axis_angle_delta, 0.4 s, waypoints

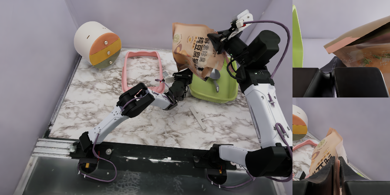R 375 -192 441, 78 61 14, 55 -78 30, 8. L 444 -182 174, 96 -17 21, -16 27 95, 0. Camera -184 27 827, 54 3 -84, 7 -100 1

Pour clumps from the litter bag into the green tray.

right position: -0.1 0.1 -0.3; rotation: 0.70 0.71 0.11 1.8; gripper: 0.0
left position: 0.2 0.6 1.4; rotation: -0.78 -0.57 0.25 2.6
